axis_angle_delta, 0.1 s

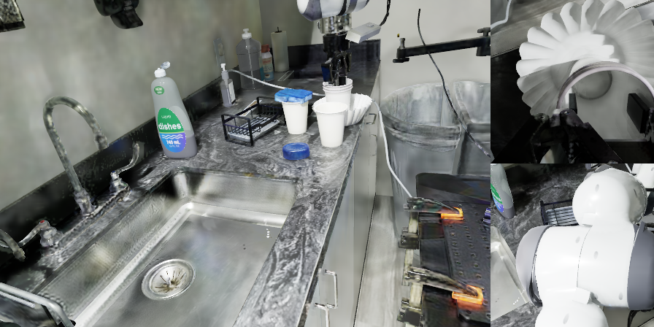R 419 -502 107, -2 0 -100, 34 94 -1, 54. Camera 265 538 428, 39 -79 -47, -92 -37 -15

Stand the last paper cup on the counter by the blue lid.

position: -0.2 0.2 1.7; rotation: 0.32 -0.87 -0.38 1.0; gripper: 5.4
